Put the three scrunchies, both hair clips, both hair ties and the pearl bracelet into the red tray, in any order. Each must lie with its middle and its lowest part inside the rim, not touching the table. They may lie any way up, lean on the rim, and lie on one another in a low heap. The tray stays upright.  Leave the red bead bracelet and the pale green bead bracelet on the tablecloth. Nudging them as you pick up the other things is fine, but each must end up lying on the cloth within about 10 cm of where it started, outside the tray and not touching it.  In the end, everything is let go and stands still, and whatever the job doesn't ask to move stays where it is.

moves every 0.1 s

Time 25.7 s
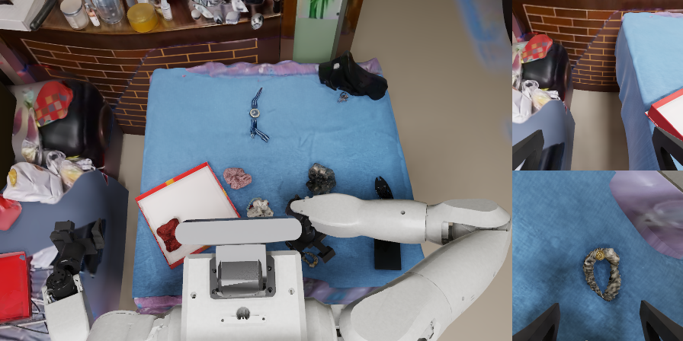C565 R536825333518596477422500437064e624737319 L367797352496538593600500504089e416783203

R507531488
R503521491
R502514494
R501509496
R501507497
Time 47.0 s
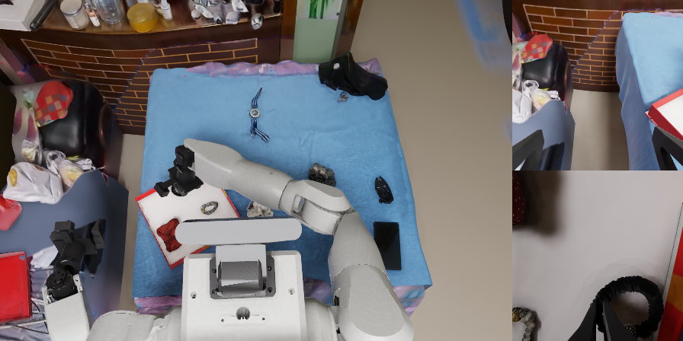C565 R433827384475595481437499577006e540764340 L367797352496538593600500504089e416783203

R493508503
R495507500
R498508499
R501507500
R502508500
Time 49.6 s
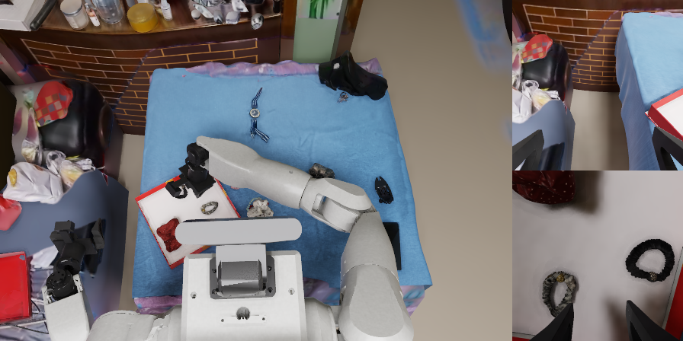C565 R446817380476595482434498576044e555763341 L367797352496538593600500504089e416783203

R538498486499500500511
R538499487499500500506
R538497488500500500512
R538497489500501500511
R538498487499501500506
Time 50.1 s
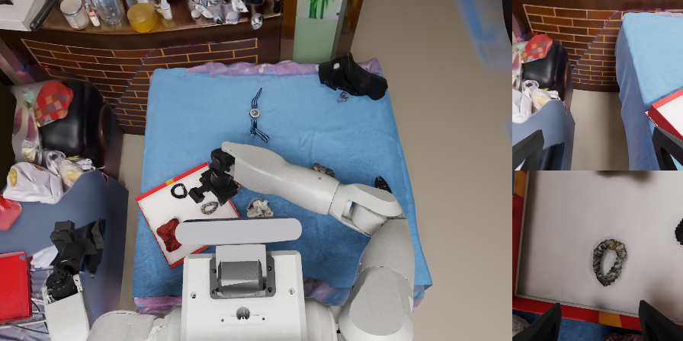C565 R462815375476595482434498575062e571763337 L367797352496538593600500504089e416783203

R538498487499500500513e539492491
R539498487499500500512e539490490
R539497489500500500507
R538497490500500500506
R538498490500501500505
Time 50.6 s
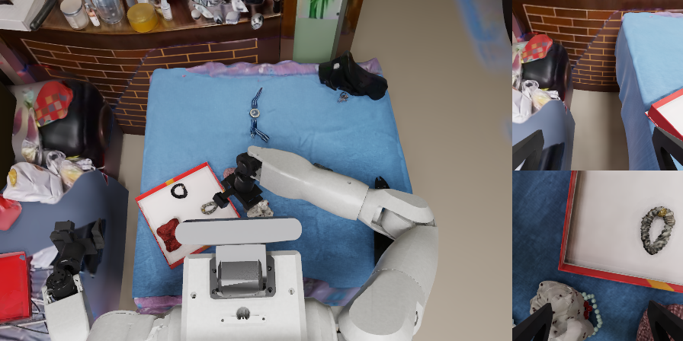C565 R481813369477595481434499575077e591759332 L367797352496538593600500504089e416783203

R537500487
R538501486499500500505
R538502486499500500505
R538501487
R537503487500500500505
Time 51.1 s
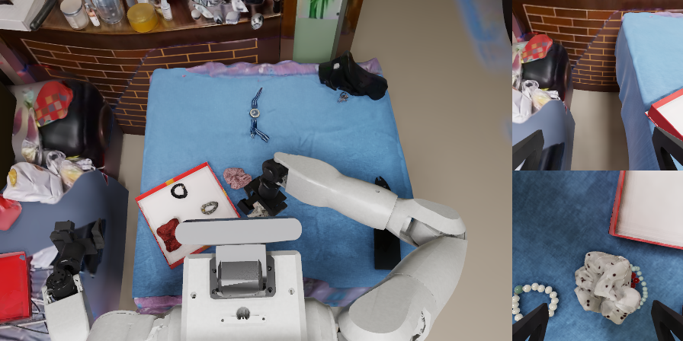C565 R499814364477595481433499575084e606756323 L367797352496538593600500504089e416783203

R537504487500500500505
R537506487
R524504491
R520505492
R517506492
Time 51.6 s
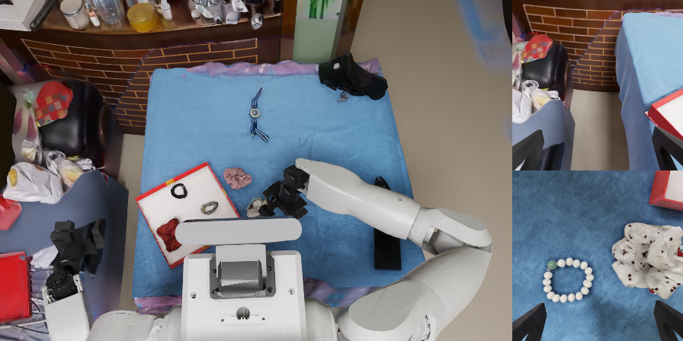C565 R513816360477595481433499575087e617752315 L367797352496538593600500504089e416783203

R517507491
R518507492
R514505494499500500500
R511504495
R508503496
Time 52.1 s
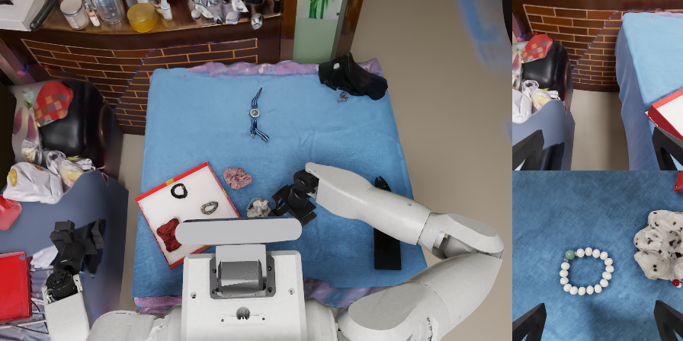C565 R519818358477595481433499574087e622750311 L367797352496538593600500504089e416783203

R504502496
R504502496
R505503496
R506503495
R506503496
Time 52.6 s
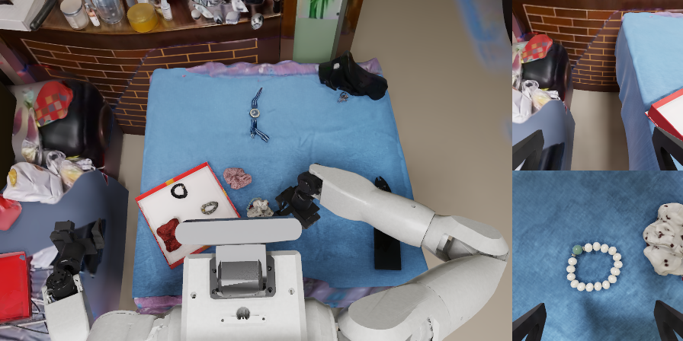C565 R522820358477595481433499574087e623749309 L367797352496538593600500504089e416783203

R503502497
R501501497
R500500498
R500500498
R499500498
R499500498
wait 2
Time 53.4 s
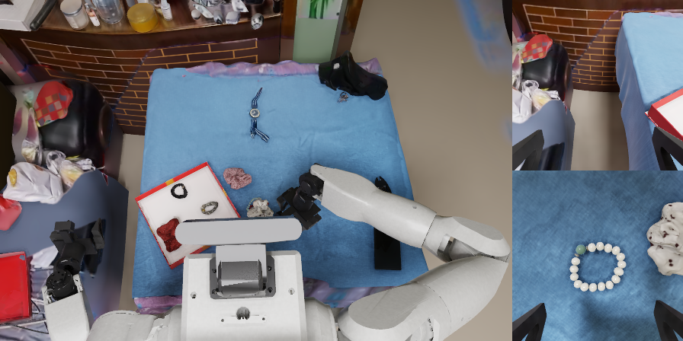C565 R523820357477595480433499574087e624749309 L367797352496538593600500504089e416783203

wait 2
R496513496
R492527492
R491534489
R490534488
R492522494
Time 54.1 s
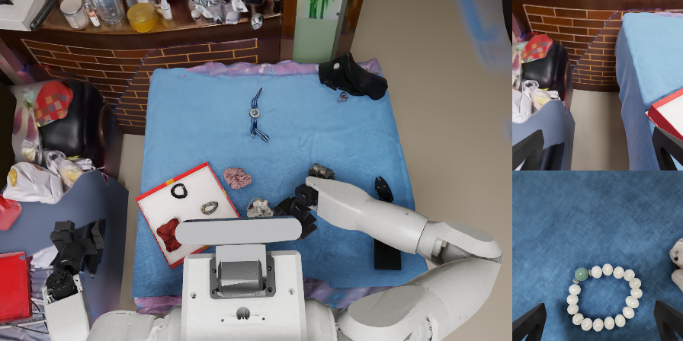C565 R520832352477595479433500575087e621753307 L367797352496538593600500504089e416783203

R495513498
R497507501
R498505501
R498504502
R498504501
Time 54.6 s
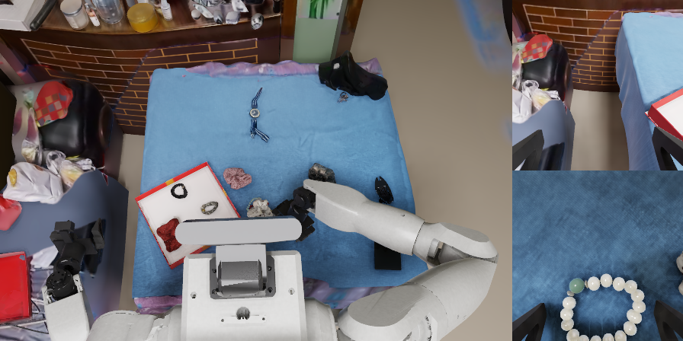C565 R519835353477595480434499575087e620755307 L367797352496538593600500504089e416783203

R499502501500499500495
R499501500500499500495
R500501501500500500490
R500501501500500500490
R500501501500500500490
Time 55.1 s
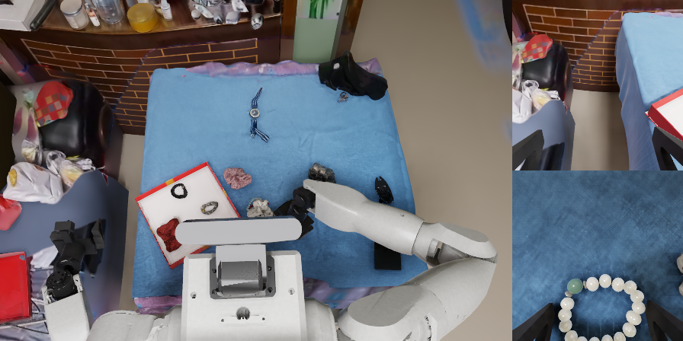C565 R519835353476595480433499575072e620755307 L367797352496538593600500504089e416783203

R499500500500500500490
R499500500500500500490
R499500500500500500490
R500500500500500500495
R500500500500500500495
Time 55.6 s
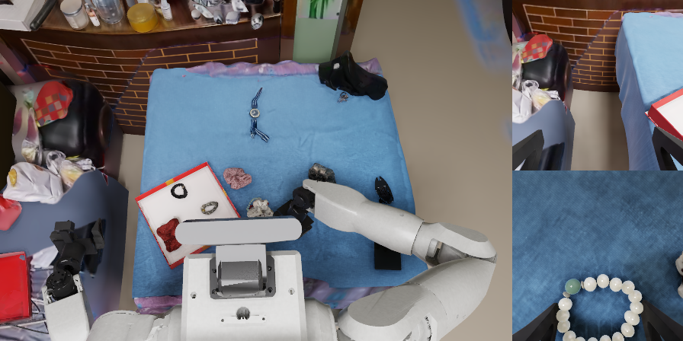C565 R519835353476595480433499574066e620756307 L367797352496538593600500504089e416783203

R500499500500500500495
R500497500500500500505
R500491500
R501485500
R500471501
R502460504
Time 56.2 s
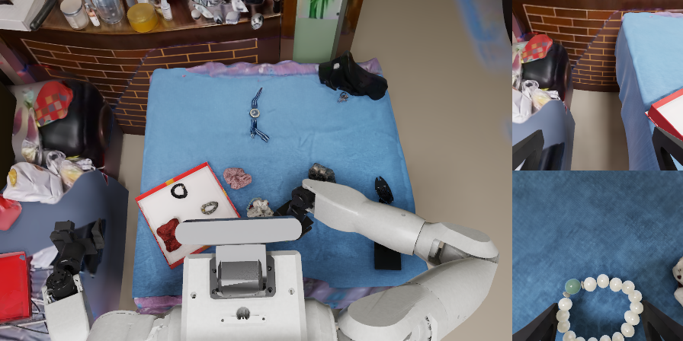C565 R518829351477595478433501574066e621754307 L367797352496538593600500504089e416783203

R502470506
R502488505e502499499
R502499501e499503497
R501503496
R501502497
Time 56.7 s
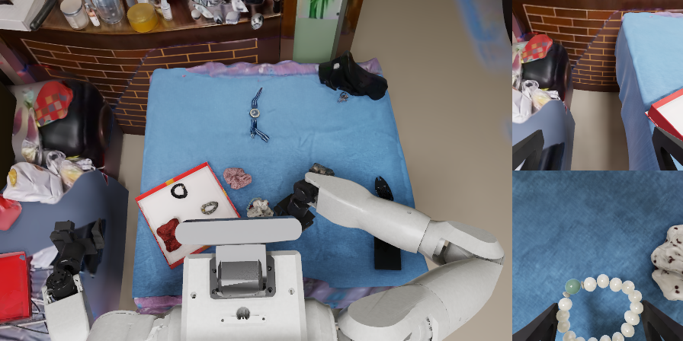C565 R519823352476595480433499574066e621753308 L367797352496538593600500504089e416783203

hold
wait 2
R481488505
R462477509
R453474511
R455475511502499502500
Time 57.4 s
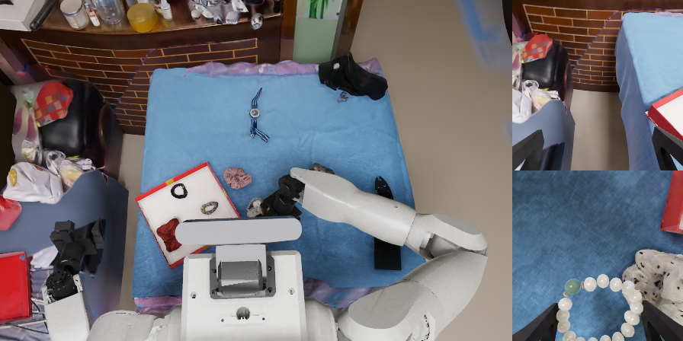C565 R506817354477595479433500575066e614756314 L367797352496538593600500504089e416783203

R465482508
R466490508
R463495509
R460498509
R459498507500500501500
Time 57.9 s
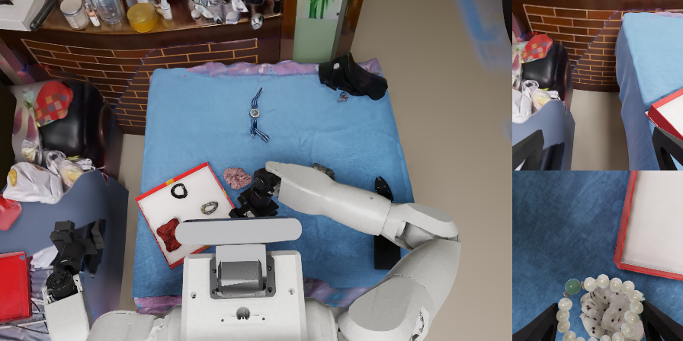C565 R490813357476595480434500575066e601760324 L367797352496538593600500504089e416783203

R460497508
R461497508
R461497508
R460497508501500500500
R461497508
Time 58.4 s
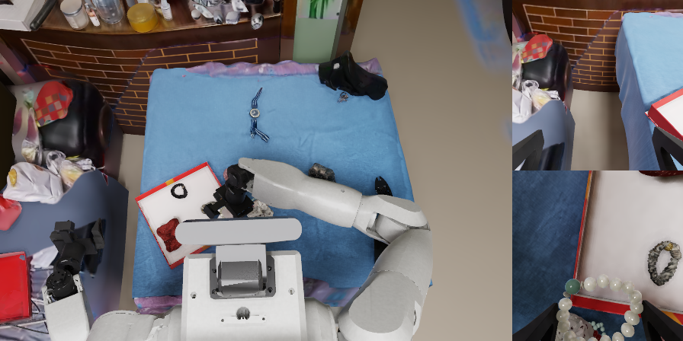C565 R473813360476595480434499575066e586764330 L367797352496538593600500504089e416783203

R461497508
R461497508500501500500e466497519
R461497508e466496519
R460495509
R459495509
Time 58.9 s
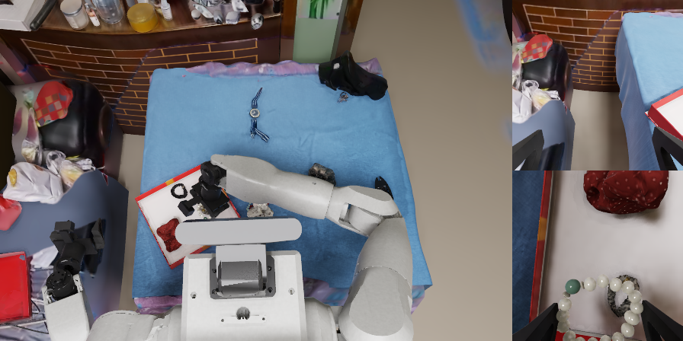C565 R453813364477595481435500576066e568764338 L367797352496538593600500504089e416783203

R460496508
R462503507
R464511506
R475523503
R485527500
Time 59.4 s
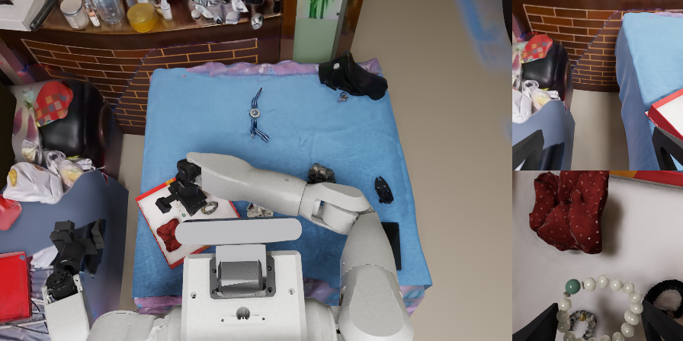C565 R437817367476595481435498576066e552765340 L367797352496538593600500504089e416783203

R493521498
R500521498
R500518499
R500517500
R499514499
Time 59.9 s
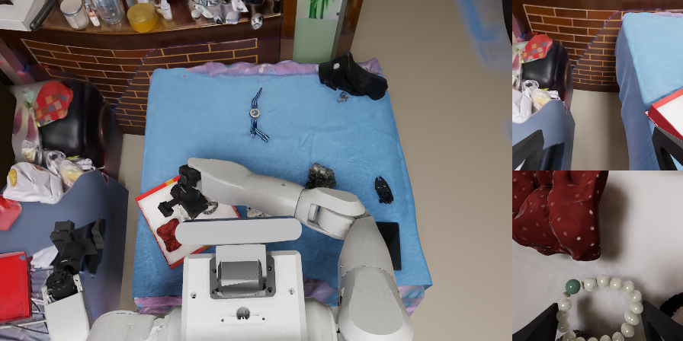C565 R437827368476595481435499576066e550768337 L367797352496538593600500504089e416783203

R498511498
R499509498
R499508498
R499508498
R499509498
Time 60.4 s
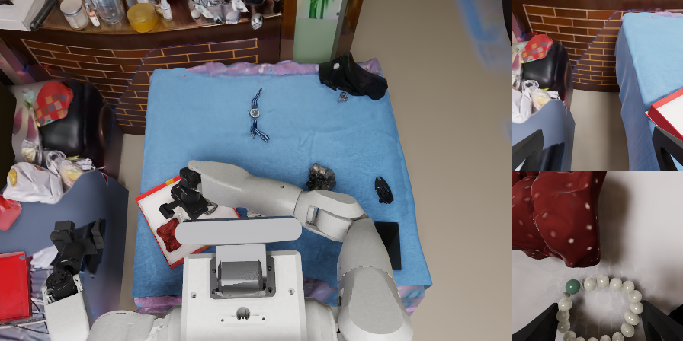C565 R437831367476595481435499576066e550769336 L367797352496538593600500504089e416783203

R499508498
R499505498500500500516
R499502498500500500516
R499500499500500500511
hold
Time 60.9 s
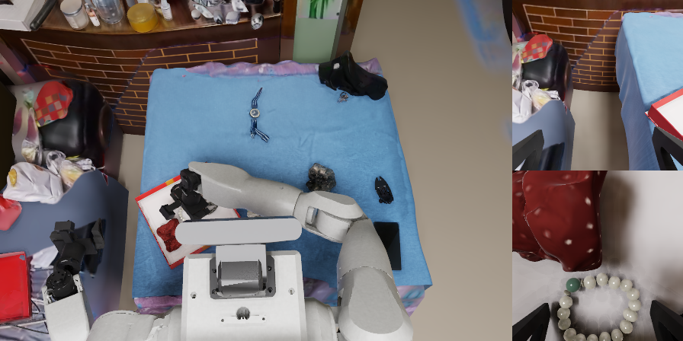C565 R437832367476595481435499576081e549769336 L367797352496538593600500504089e416783203

hold
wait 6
R500478500
R500456500
R505451503
R510454512
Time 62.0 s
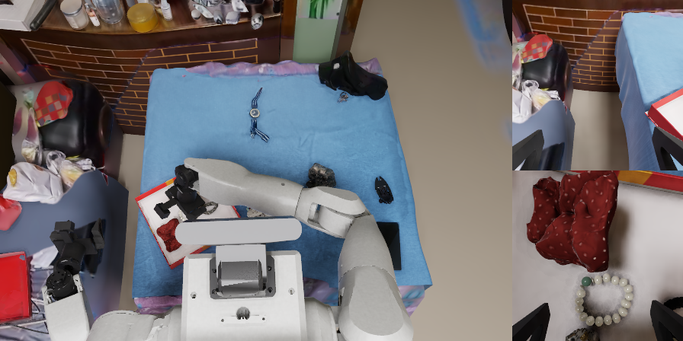C565 R436818365476595480434499575081e552766339 L367797352496538593600500504089e416783203

R526473513501496500500
R537488513501491499500
R541496512501490499500
R541499512501492499500
R540499512501492500500
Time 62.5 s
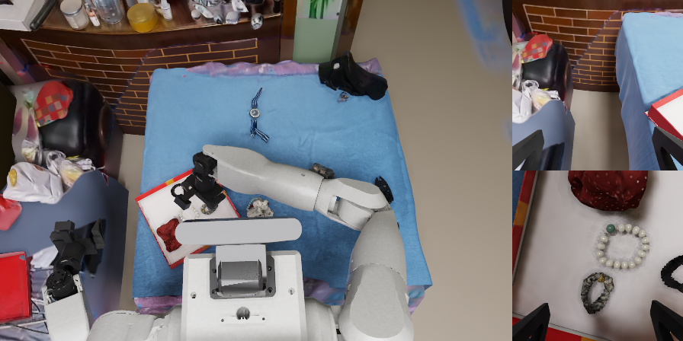C565 R453814371479596479424498565081e564761342 L367797352496538593600500504089e416783203

R539498513501492500500
R540499512500492499500e530482505
R540499512501492499500e529481505
R540497515502492499500
R539495515501492500500
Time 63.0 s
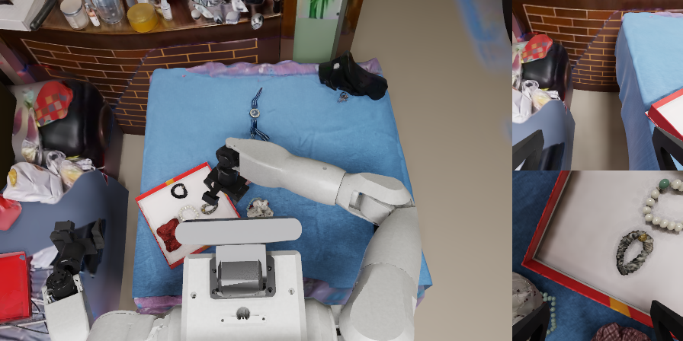C565 R471815375484596476414498552081e577755343 L367797352496538593600500504089e416783203

R539497513501492500500
R539498512501492499500
R539498512501492499500e526481500
R538497512501492500500e525480501
R539496514501492500505
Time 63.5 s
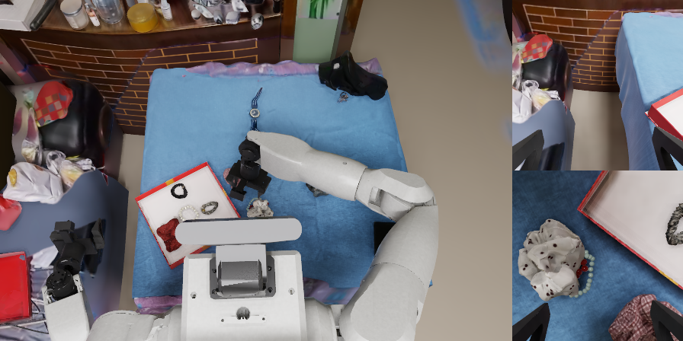C565 R489815380489596475407499537082e589748342 L367797352496538593600500504089e416783203

R540496515502493500505
R539497513501493499500
R540498512501492499500
R539498512501492499500
R539498512501492499500e521482497
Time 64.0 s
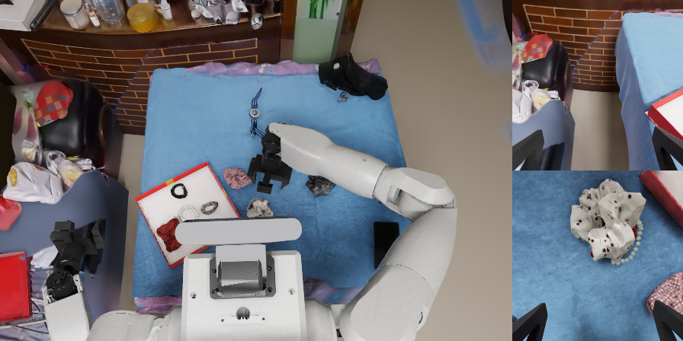C565 R506815385492596475402498522085e598743339 L367797352496538593600500504089e416783203

R540498513501492499500e521481497
R540496515502492500500
R539495515502493500500
R540497513502493499500
R540498513501492499500
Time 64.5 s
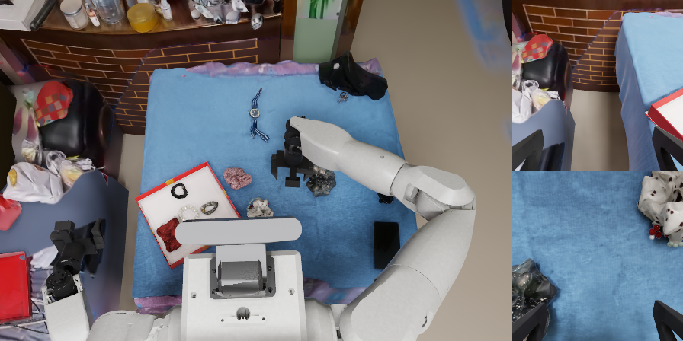C565 R524815391497597475400498505085e607737337 L367797352496538593600500504089e416783203

R540498512501492500500
R540498512501492500500
R537498511501493499500e514485495
R532498510501495499500e512486497
R525495510502496500500
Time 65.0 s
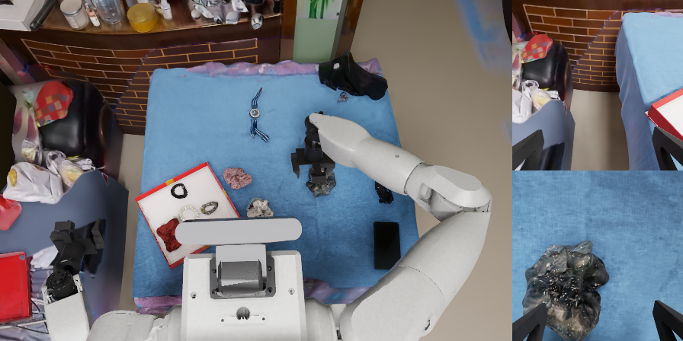C565 R541816395501597476400499491085e613733334 L367797352496538593600500504089e416783203

R514495508
R513497506501498500500
R513498505
R513499505500498500500
R512499505500498500500e504462514
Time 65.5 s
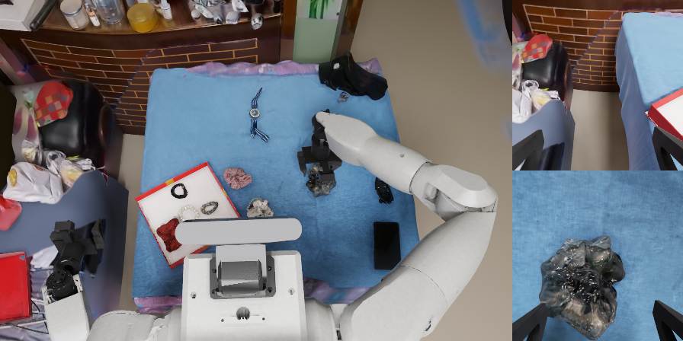C565 R545817395501597475401498488085e615729334 L367797352496538593600500504089e416783203

R513494509502497499500e502457517
R512489514503498499500e500457516
R512487516503498500500e499461514
R510488514503498500500e500475508
R506490511
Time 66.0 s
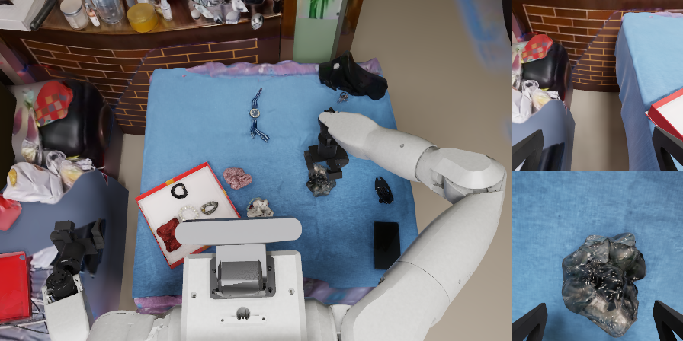C565 R551816398503597478401499485085e615716339 L367797352496538593600500504089e416783203

R502494506
R501498502
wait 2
R501514498
R502528495
R504539491e497533491
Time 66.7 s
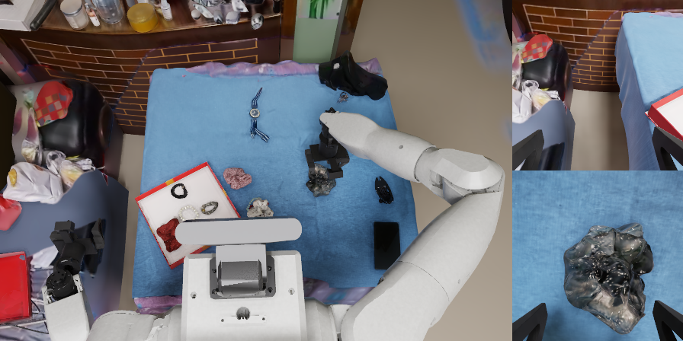C565 R552821400503598480401499485085e615718339 L367797352496538593600500504089e416783203

R501542486e497539488
R498532488e498533489
R499522491e499523491
R499514496e499517493
R499510500e499516493
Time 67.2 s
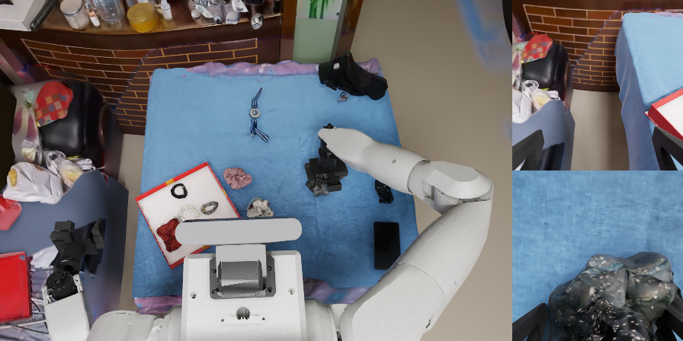C565 R552833395503598478401499485085e613728336 L367797352496538593600500504089e416783203

R498507499501501500495e500512494
R499505498500501500495e500509495
R501504496499500500490
R501502497500500500490
R500499501500500500490
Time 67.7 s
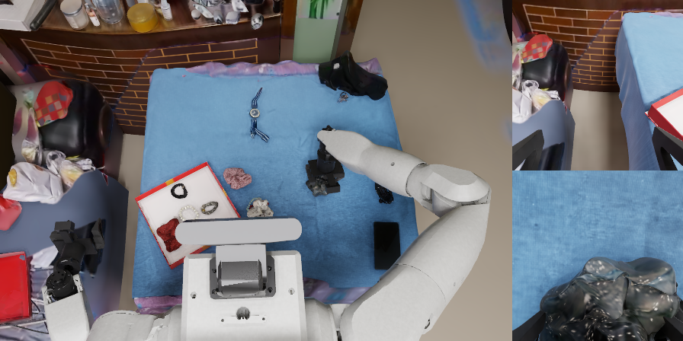C565 R552835395502597478401499485071e613730335 L367797352496538593600500504089e416783203

R501498503500500500490
R500499501500500500490
R500499501501500500490
R500500500500500500490
R500500500500500500490
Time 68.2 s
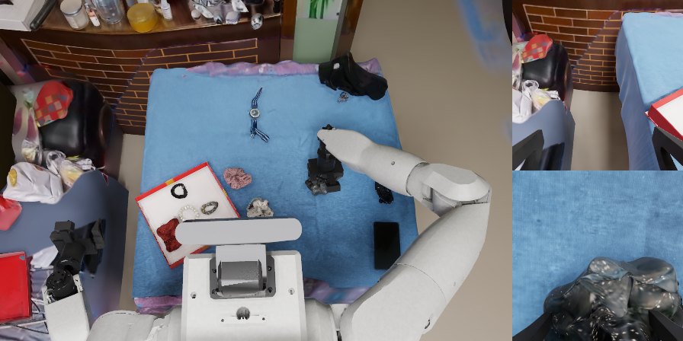C565 R552835395503598478401499485063e613730335 L367797352496538593600500504089e416783203

R500500499500500500495
R500500499500500500495
R500494500500500500495
R500486500500500500505
R499471500
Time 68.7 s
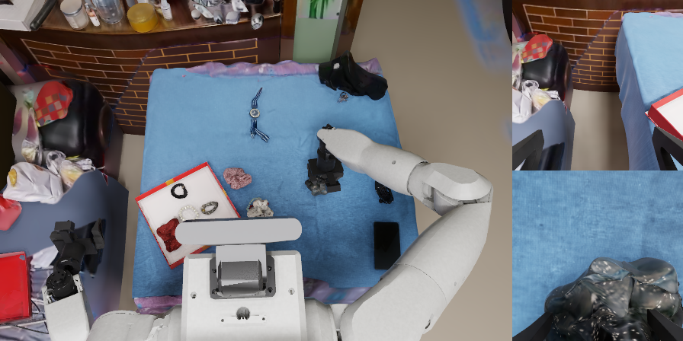C565 R552832394503597478401500484062e614728335 L367797352496538593600500504089e416783203

R500460502
R501470505
R501486505
Re501504497
R501504496e501506497
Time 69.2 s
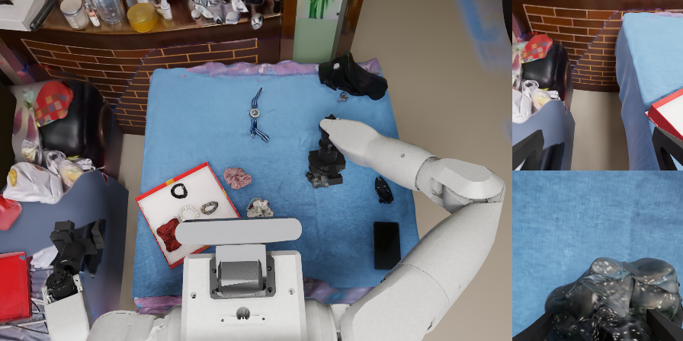C565 R552822396503598479401500485062e617723335 L367797352496538593600500504089e416783203

R501504496
R501502498
hold
hold
hold
R485497500500506500500
